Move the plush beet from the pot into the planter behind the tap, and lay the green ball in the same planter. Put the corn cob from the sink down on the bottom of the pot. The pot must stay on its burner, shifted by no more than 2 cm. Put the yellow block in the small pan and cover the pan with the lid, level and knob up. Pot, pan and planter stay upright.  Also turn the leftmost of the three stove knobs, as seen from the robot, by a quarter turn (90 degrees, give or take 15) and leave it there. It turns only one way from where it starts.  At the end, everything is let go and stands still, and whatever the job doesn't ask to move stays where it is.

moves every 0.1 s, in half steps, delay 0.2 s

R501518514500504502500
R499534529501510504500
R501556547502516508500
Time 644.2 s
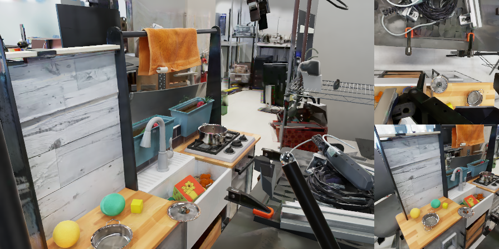C519 R551506441512595470455478413088e627421380

R501570559500520512500
R500564551500520510500
R498566553500520512500
R496566554501520514500
R495572560501520514500
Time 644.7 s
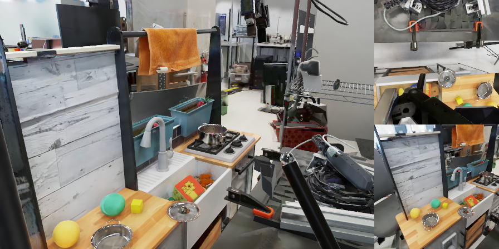C519 R551517449506595470447477418088e625421383

R499556547500514512500
R499558549500514512500
R496560552500516512500
R495568560501520514500
R497556549500516512500
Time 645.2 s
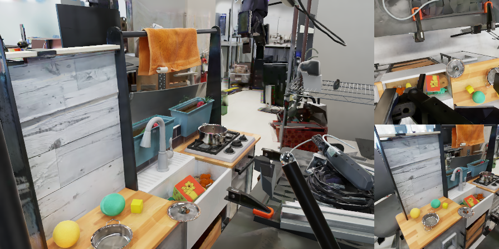C519 R551528458496596471440474425088e620422387

R500560553500516512500
R499564555500516512500
R498570564503518514500
R500558551502514510500
R502560553502516510500
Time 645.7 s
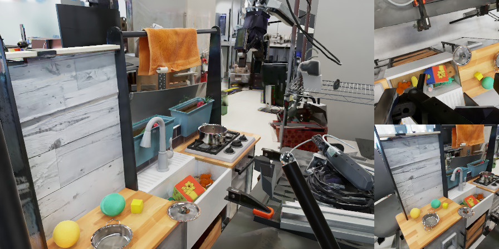C519 R551541468486595472432470433088e614424394

R499564557502518512500
R499570565503520514500
R501556555502514510500
R502560561505514507500
R499562567511516506500
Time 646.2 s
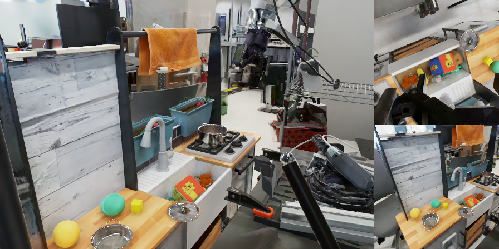C519 R551552476477594474427466440088e608426400

R496568574513518506500
R499554559511514504500
R500558561515514501500
R499560567520516498500
R498568574526520497500
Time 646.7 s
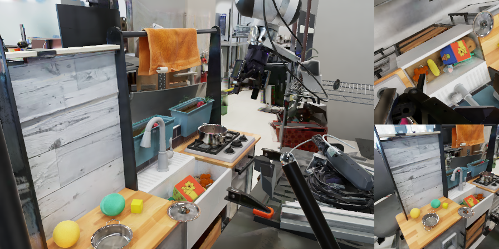C519 R552564486473595484421469447088e601430407

R497554556520514498500
R499560555520514498500
R498562562522516498500
R499568569526518497500
R500576573527520495500
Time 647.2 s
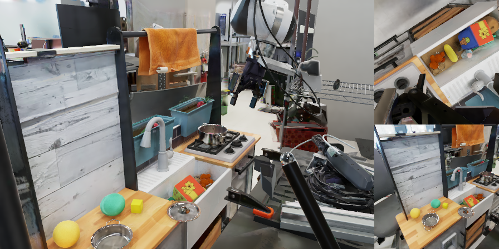C519 R552573495474597498415476452088e595435412

R501580577527520495500
R502574573526518495500
R502574575526518495500
R503574579526518495500
R501560567522514498500
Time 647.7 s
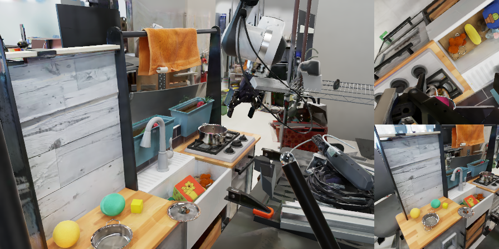C519 R552588506479596519408487462088e586444420

R501562567522514498500
R502564571524516497500
R502564573524518497500
R501562569524516495500
R503550556518512497500
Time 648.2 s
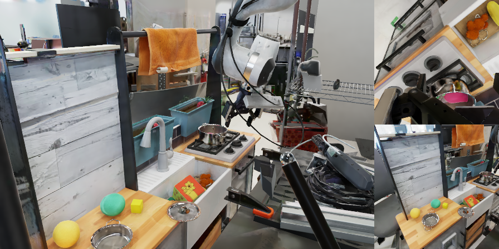C519 R553599516484593533405494470088e583455429

R502542551516510497500
R503534546514510497500
R503528544512508500500
R503520534510506498500
R502516532508504498500
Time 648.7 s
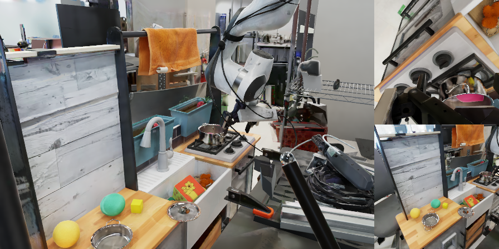C519 R553606521487590541403497476088e584464438

R502514530510504498500
R499514529510504498500
R501514526510502498500e506530519
R503516528508502498500
R503516526508504498500
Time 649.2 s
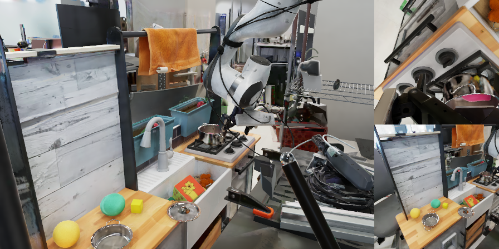C519 R553608524489589544402498478088e586469441

R504510520506506499500
R504506520506504499500
R501500518506504499500
R501498516506502499500
R503498514
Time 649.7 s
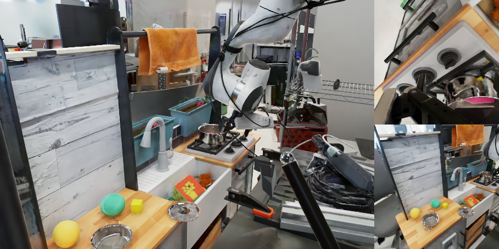C519 R553610526489588545402499479088e586471443

R503500514
R502502510
R502502508
R501502506
hold
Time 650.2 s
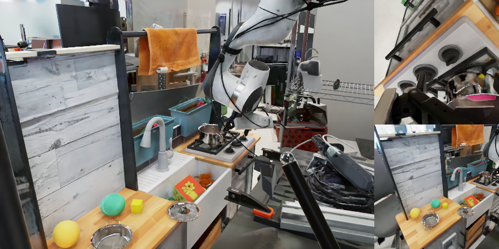C519 R553610527490588547402500480088e586472443

hold
hold
hold
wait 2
R498516511500500500460
R494532522500500500460
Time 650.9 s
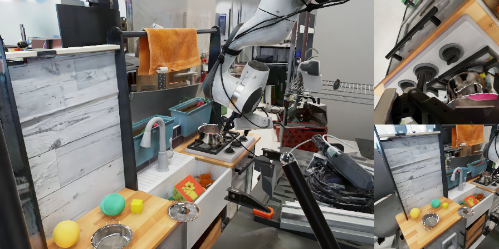C519 R553610528490587548402500480088e586474443

R492548530500500500462
R486558533498500500472
R481560530498498500482e461562499
R479556529498498500492
R480540520
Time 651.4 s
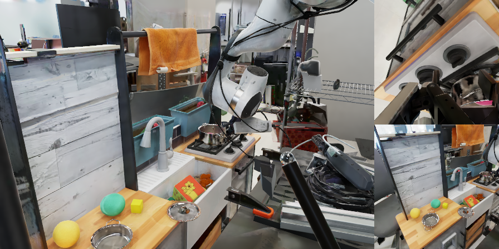C519 R554617532491587548402501481047e584479444

R479534518
R481530516
R482524514
R484524511
R486524511
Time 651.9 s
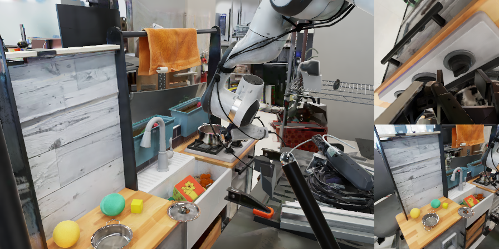C519 R553623536492587549402502481047e580486444

R485522509
R485522509
R485522507
R485520505
R487518505
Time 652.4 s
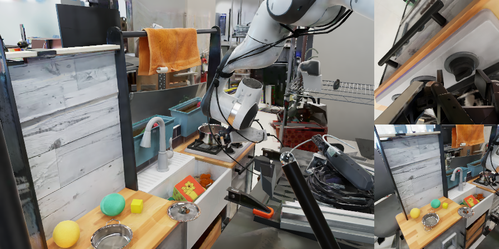C519 R552626538492587549402501481047e579490444

R486514503
R488510500
R487506498
R487504496
R487504496
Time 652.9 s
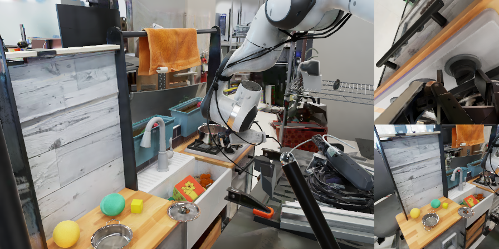C519 R552628539492587549402502481047e578492444

R489504496
R491504496
R495502497
hold
hold
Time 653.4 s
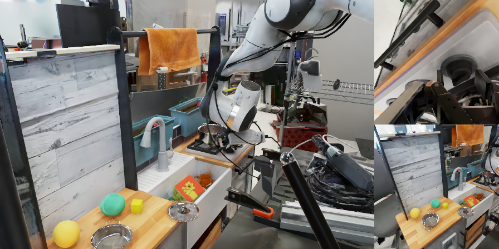C519 R551628538491587548402500480047e577492444

R502500500500502500460
R500500500500502500460
R500500500500502500460
R500500500500500500464
R500500500500500500464
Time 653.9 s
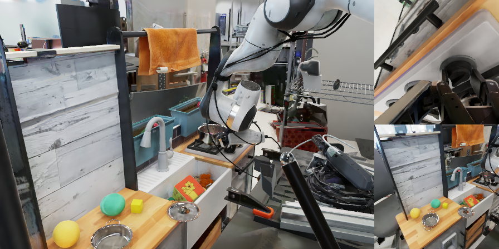C519 R551628538491588547402500480036e577492444

R500500500500500500464
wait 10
R500502500500496500490
R500502500500490500490
R498502500500482500490
R498504500500474500490
R498504500500464500490
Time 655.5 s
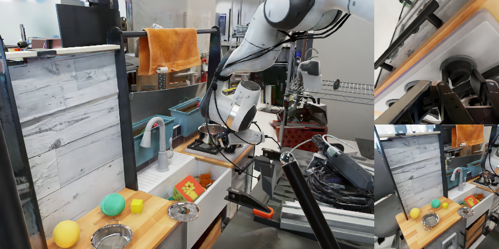C519 R551628538490588547402500479036e579492445

R498506500500458500490
R496506501500454500490
R496506501500454500490
R496506499500454502490
R496506499500452502490
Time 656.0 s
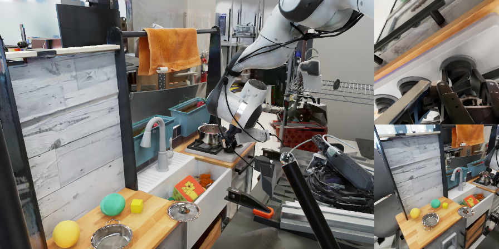C519 R550628538480588544409500458036e591491451

R496506499500452502490
R496506499500452502490
R494506499500452500490
R494506499500452500490
R494506499500452502490
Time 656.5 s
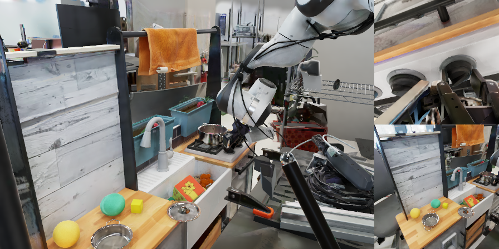C519 R550628538469588537423500436036e604490455

R494506499502452502490
R494506499502452502490
R493506497502452502490
R493506497502452502490
R493506497500452502490
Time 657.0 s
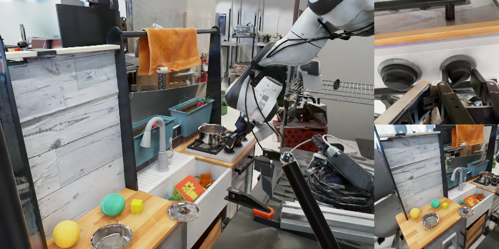C519 R550628538461588527443500418036e612491457

R493506497500452502490
R495506497500452502490
R495506497502454502490
R495506497502454502490
R495506495502454502490
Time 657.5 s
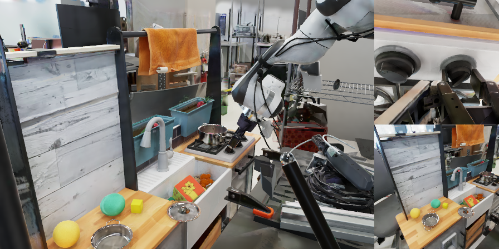C519 R549628538454588514470499405036e617492458

R495506495502452502490
R495504495502454502490
R497504494502458502490
R497502494502462502490
R497502494502464502490
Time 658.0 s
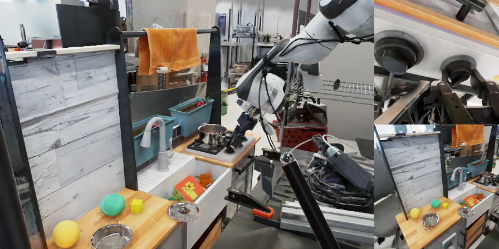C519 R549628537452588502493499400036e620495458

R497502496502468500490
R497500496502472500490
R497500496502478500490e516518501
R497500496502480500490e516516501
R497500496502486502490
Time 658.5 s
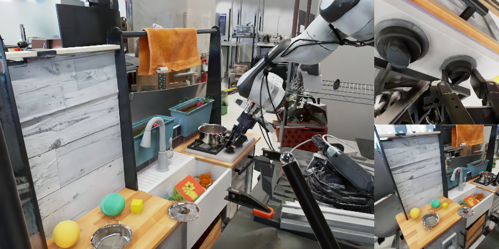C519 R549628537452588496507499400036e621497458

R497500496502490502490
R497500496502492500490
R497500496502492500490
R497500496502492500490
R497500496
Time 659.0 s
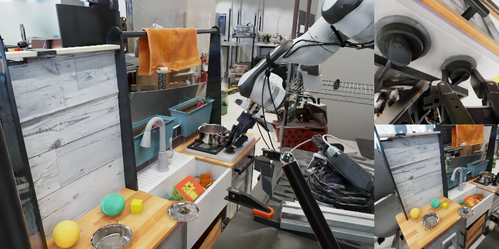C519 R549628537452587494510499401036e622498458

R497500496
hold
hold
hold
hold
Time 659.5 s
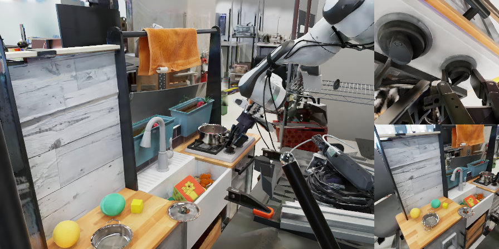C519 R549628537452587494512500401036e623498458

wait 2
R498498498500500500514
R498496498500500500510
R500490500500500500510
R502486502
R509484506
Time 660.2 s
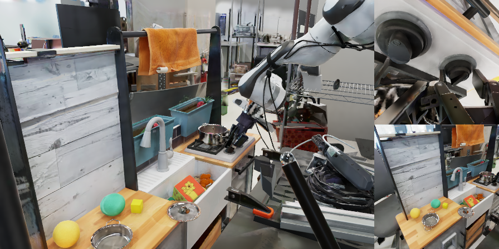C519 R548628536451587493513500401046e622499458

R512484508
R514484508
R514484508
R514484508
R511486506
R508490500
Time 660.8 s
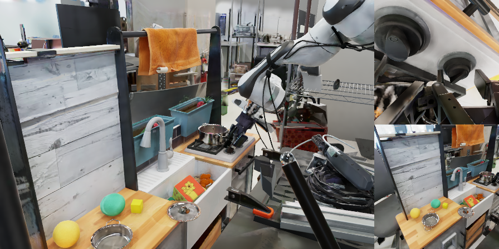C519 R548628537451587494513500401046e623498458

R505496495
R503500493
R503502495
hold
hold
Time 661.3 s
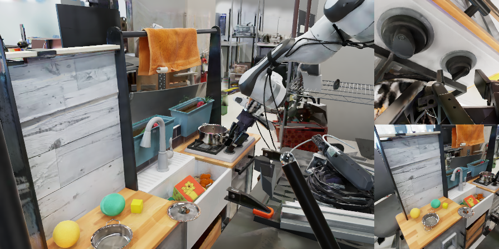C519 R549626537452587494513501401046e623497458

hold
hold
R504484501
R513470502
R525450503
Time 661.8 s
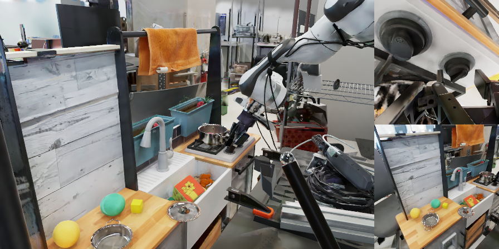C519 R550626537452588494513500401046e624496458

R535434503
R543414502
R543400502
R524398506496508499500
R502402510497514494500
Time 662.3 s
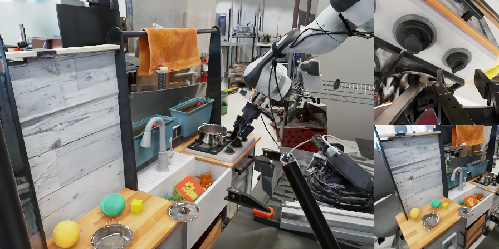C519 R557615539453588495512501401046e626488457

R476424513495526487500
R458446514494534481500
R447466519495538476500
R440476526497540476500
R437482535500538478500
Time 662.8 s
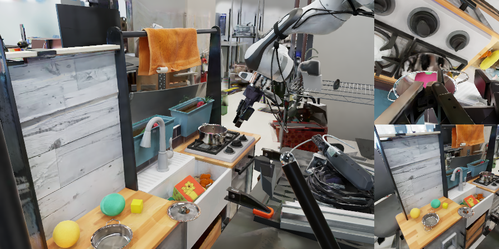C519 R555601542460592498496496400046e622477454

R439484542502536481500
R445488543503534483500
R449494541501532484500
R454496537499528484500
R459500532499522486500
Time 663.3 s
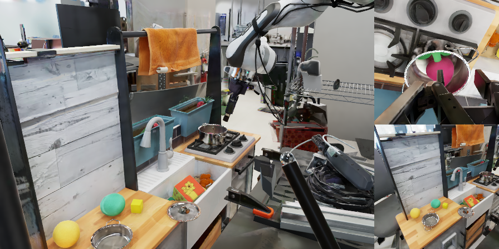C519 R545597546473596505472497404046e607474451

R469506528500514490500
R474512525500512490500
R478518525500510490500
R478522523500508492500
R474524523500508492500
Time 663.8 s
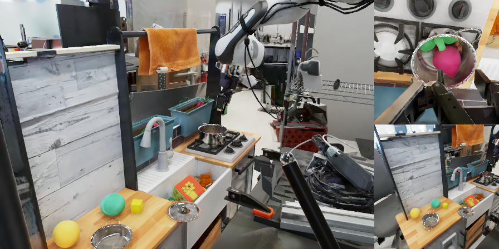C519 R541593549480598506460498408046e599475450

R472524522500508492500
R478524521501506494500
R479524518501504494500
R481524518501502494500
R485526517
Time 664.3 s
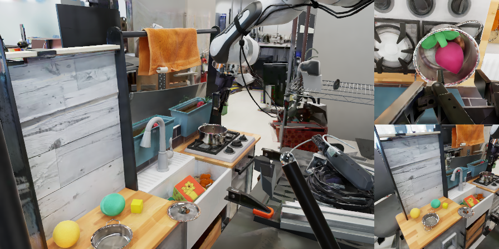C519 R538592550484598507454498411046e596477449

R487526515
R488526512
R490528510
R490526510
R490526510
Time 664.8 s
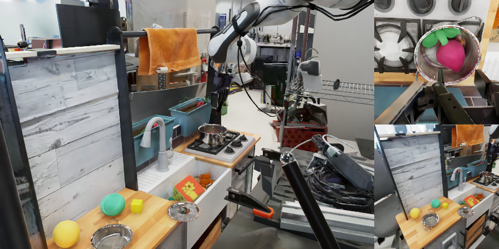C519 R537592551485599507453499412046e594479450

R490522510
R490514512
R494504509
R497496507
R498492502
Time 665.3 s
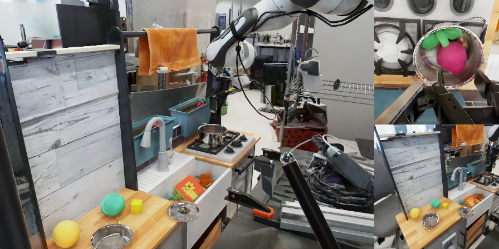C519 R536596552487599507454500411046e594482450

R500494500
R502496498
R501498496
R501500496
R501500496
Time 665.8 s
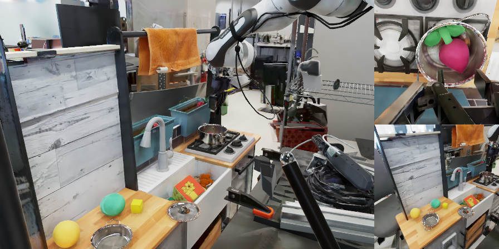C519 R536596552486599507454500411046e593483450

R501500496
R501500496
R501500496
R501500496
R501500496
R501498496
R502498498
hold
R502496500
R502496500
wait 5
R496522503500500502527
R491546506503500504527
R488564511503500506524
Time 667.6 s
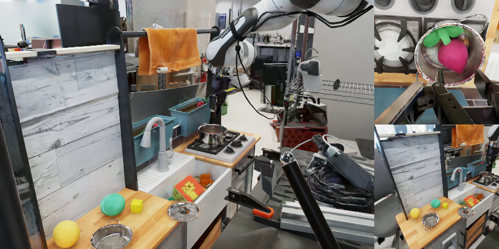C519 R536595552486599507454500411049e594483451

R483580516505500507515
R480584522505500507505
R477582529505500507500
R476574533507498507500
R476568535507498505500
